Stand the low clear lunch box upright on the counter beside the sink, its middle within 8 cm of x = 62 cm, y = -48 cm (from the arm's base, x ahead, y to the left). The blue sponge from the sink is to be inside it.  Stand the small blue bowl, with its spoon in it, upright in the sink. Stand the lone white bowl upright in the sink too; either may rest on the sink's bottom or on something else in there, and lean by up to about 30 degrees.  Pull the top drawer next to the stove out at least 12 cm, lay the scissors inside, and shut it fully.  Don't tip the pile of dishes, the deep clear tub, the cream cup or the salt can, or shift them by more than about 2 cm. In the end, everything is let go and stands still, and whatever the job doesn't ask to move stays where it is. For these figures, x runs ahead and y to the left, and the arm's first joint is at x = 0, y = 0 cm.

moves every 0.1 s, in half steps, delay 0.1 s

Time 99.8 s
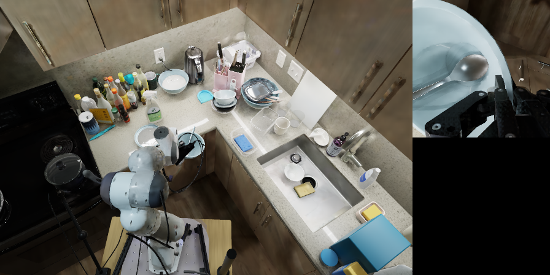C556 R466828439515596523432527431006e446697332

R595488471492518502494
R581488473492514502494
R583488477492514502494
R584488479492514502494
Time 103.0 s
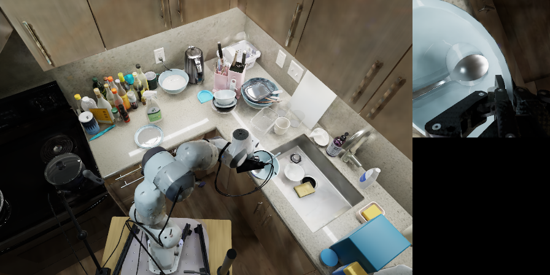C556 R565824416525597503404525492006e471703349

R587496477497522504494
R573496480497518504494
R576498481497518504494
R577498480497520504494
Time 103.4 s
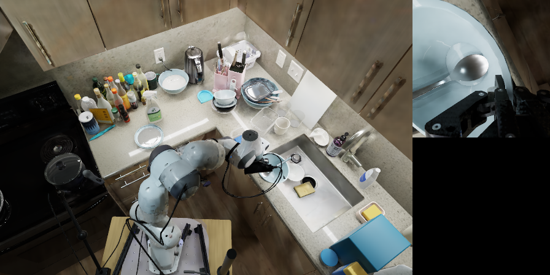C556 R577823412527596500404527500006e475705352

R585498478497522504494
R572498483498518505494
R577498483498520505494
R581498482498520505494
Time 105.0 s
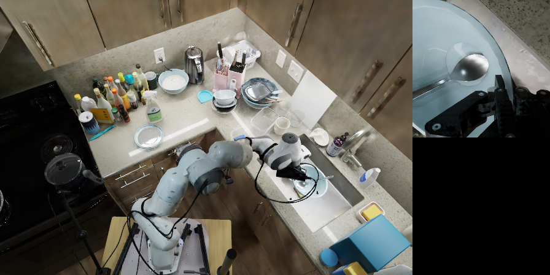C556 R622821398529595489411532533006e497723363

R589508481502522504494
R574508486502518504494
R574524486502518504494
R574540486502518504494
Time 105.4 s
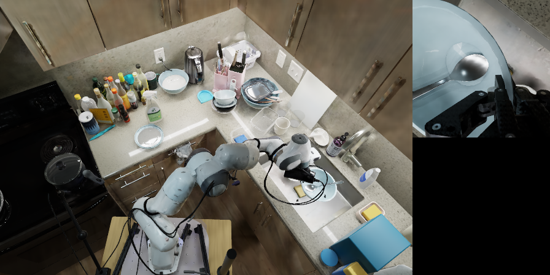C556 R634821394530594485415533541006e505732365

R580550485503520505494
R568572487503516505494
R553588490503514505494
R538596496503510505494
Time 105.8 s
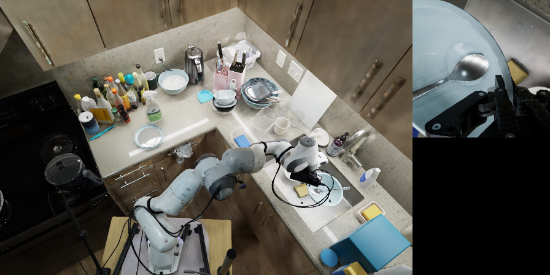C556 R643826392529594483419534547006e512742365

R520600503503508505494
R508598507505506504494
R502596508506504503494
R497594508506502503494
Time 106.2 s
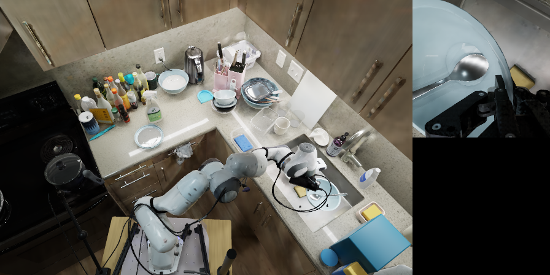C556 R646843391528594480420534550006e517754366

R493596508506502503494
R491598509506502503494
R490600507508502503494
R489602506508502503494
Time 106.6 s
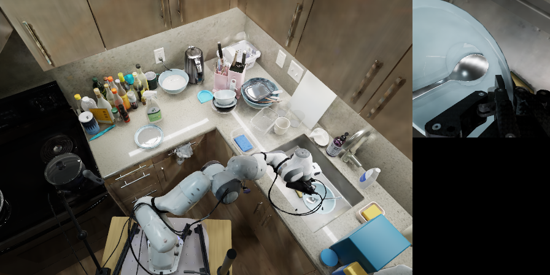C556 R645857392528594480420534549006e519761367

R489596506506504503494
R490590498506504503494
R493580495506504503494
R496568493508502503494
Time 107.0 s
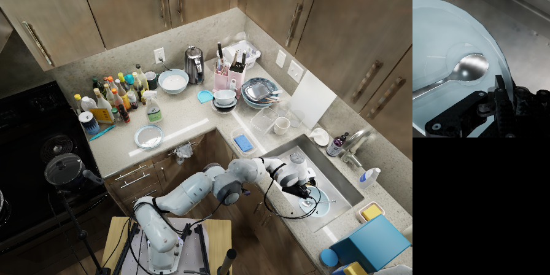C556 R643871391528594480420534549006e520767368

R499552494508502503494
R503542492508504503494
R502536490509504504494
R503530489509504504494
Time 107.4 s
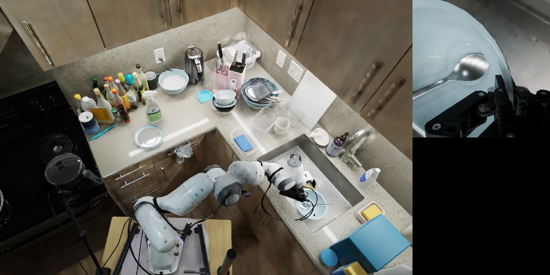C556 R642879391528594480420535549006e520772368

R504528491509504504494
R504528491509504504494
R503528494509504504494
R503528494509504504494
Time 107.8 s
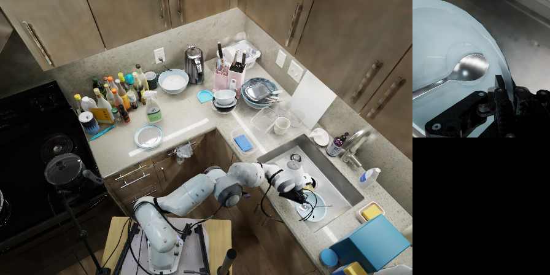C556 R642882389528594479420535549006e521774368

R503528494509504504494
R503522496509504504494
R504516498509504504494
R503510501509504504494
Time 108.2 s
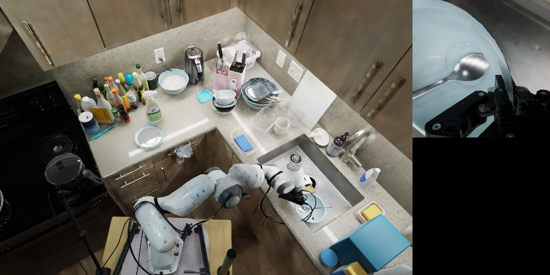C556 R642884388528594479420535549006e521775367

R503508501509504504494
R503508501509504504494
R502508499509504504494
R501508497506502503494
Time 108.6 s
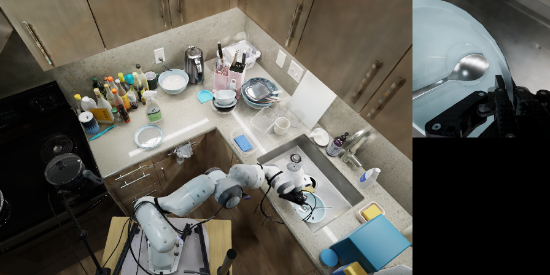C556 R643885389528594480420534550006e521776367

R501506497
R497506499
R494506501
R492506502
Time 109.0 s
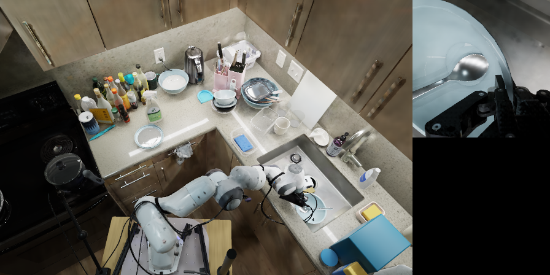C556 R644885388527595482421533552006e522776365

R492506502
R492506502
R494506501
R494504501
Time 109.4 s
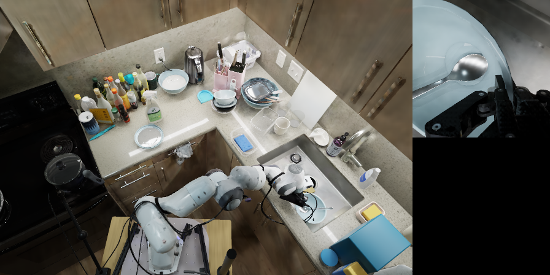C556 R644885388527595483421532551006e522776365

R494504501
R496502500
hold
hold
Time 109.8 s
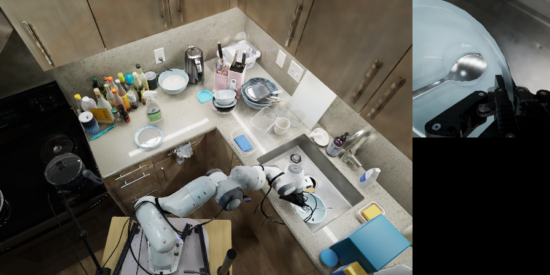C556 R643886388527595483420532551006e522777365

hold
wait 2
R500498500500500500526
R500498500500500500526
R502498499500500500524
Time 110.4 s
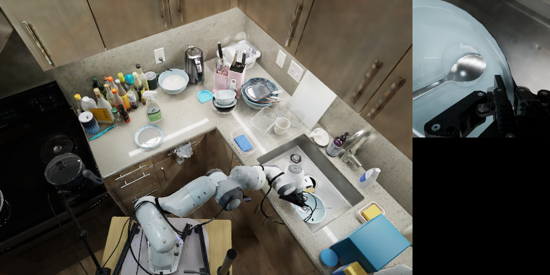C556 R642886388526595483420531551013e522777365

R504494498499500498513
R503468501
R503442501
R498416501
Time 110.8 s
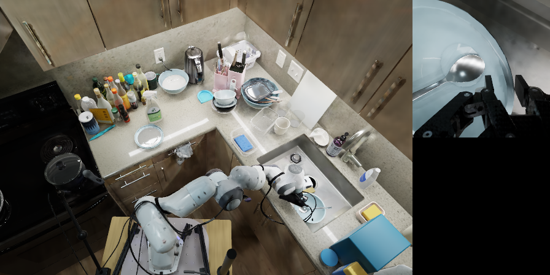C556 R642885389526595483420531551032e522776366

R493398499
R486388494
R481382490
R481368485
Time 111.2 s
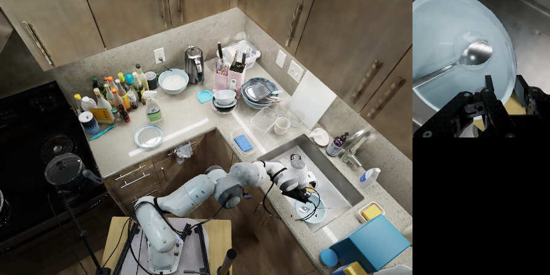C556 R645873391528595484420532552032e521769366

R483356484
R478346480
R473340478
R464346474
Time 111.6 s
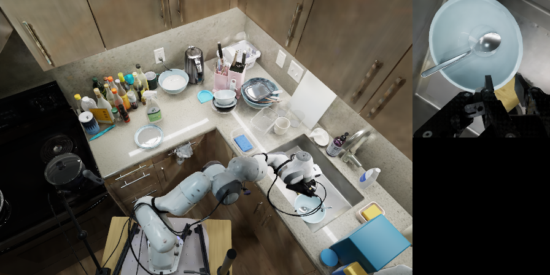C556 R645856392527595484420532552032e519759366

R456354469
R453382466495500503500
R453406466495500503500
R459444469495500503500
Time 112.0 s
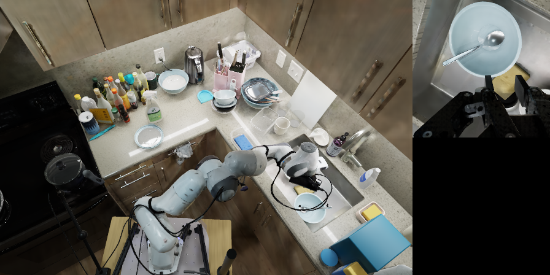C556 R643832391527595485420531552032e514745365

R468474474494500501500
R475492477494500501500
R480498479493500499500
R484496479493500499500
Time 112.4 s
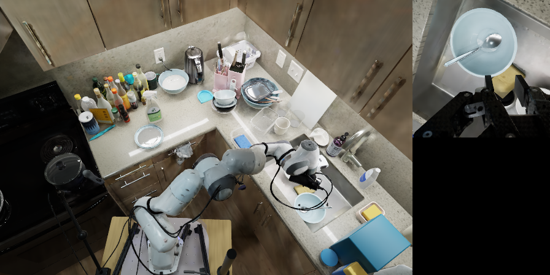C556 R640828390526595485420530552032e512740364

R488492481495500498500
R490492485
R492494489
R496498493
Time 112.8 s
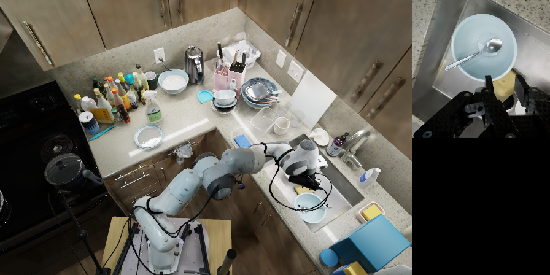C556 R639827388526595483420531551032e511738364

hold
R503504501
R504504503
R504502503
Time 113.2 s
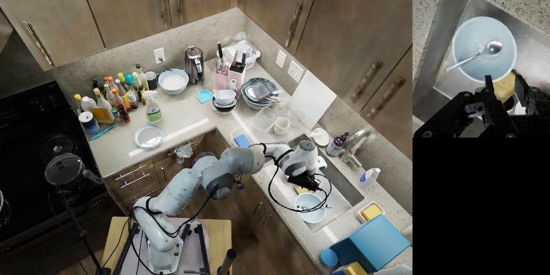C556 R638827387526595483420531551032e510737364

R504502503
R504500503
R505502502
R504502500
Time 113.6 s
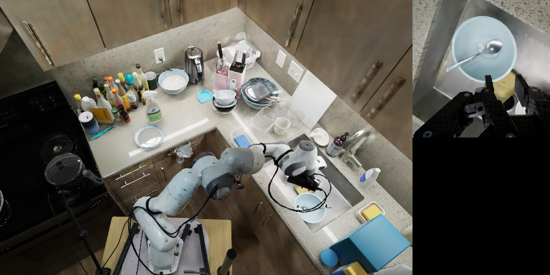C556 R638827387526595483420531551032e510737364

R504502500
R504502500
R504502500
R504502500
R504502500
R504502500
R504502500
R504500500
R505500502
R505500502
R504500500
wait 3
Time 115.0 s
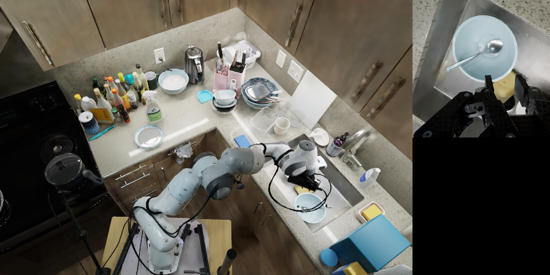C556 R639827387526595483420532551032e510737364

hold
hold
hold
hold
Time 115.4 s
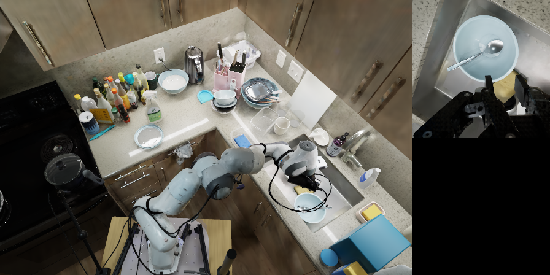C556 R639827387527595483420532551032e510738364

hold
hold
hold
hold
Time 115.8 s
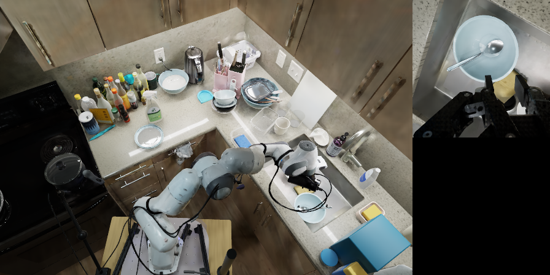C556 R639827387527595483420532551032e510738364

hold
hold
hold
hold
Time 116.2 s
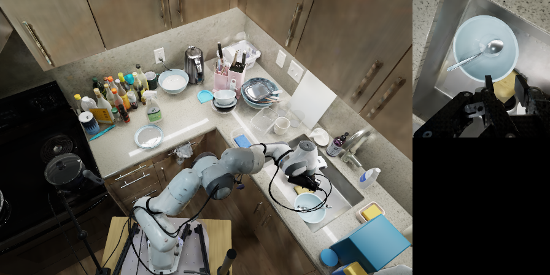C556 R639827387527595483420532551032e510738364

done
